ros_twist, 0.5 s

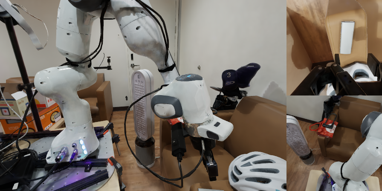R 436 -340 113, 24 -11 -96, 42 91 0, 50. Camera 115 -637 517, 28 91 -30, 95 -31 -4

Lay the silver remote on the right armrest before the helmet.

twist: {linear: {x: 0.000, y: 0.000, z: -0.001}, angular: {x: 0.00, y: 0.00, z: 0.00}}
gripper: {position: 0.050}
